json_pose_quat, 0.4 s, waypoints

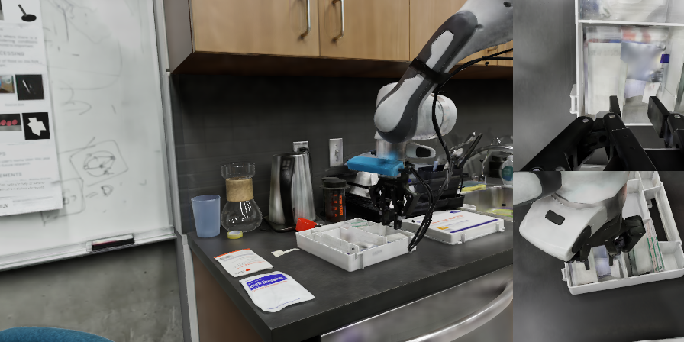R 495 23 64, 5 1 -100, 99 11 5, 34. Camera -125 646 317, 92 -38 -12, -39 -92 -6
{"arm": {"position": [0.495, 0.023, 0.064], "rotation": [0.014, 0.666, 0.745, 0.020], "gripper": 0.034}}

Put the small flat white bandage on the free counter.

{"arm": {"position": [0.474, 0.021, 0.065], "rotation": [0.001, 0.670, 0.742, 0.003]}}
